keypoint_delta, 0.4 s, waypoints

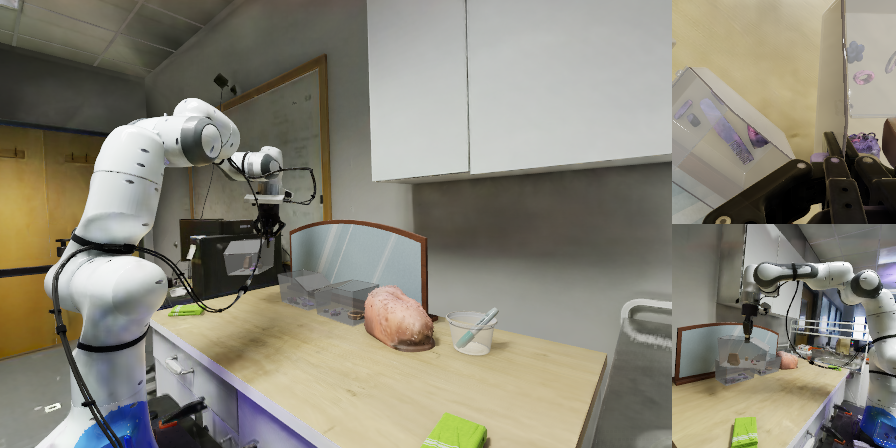R -254 113 1192, -7 100 -1, -99 -7 11, 4. Camera 352, 0 4 100, 100 3 0

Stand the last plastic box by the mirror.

R516509604492500503509500523
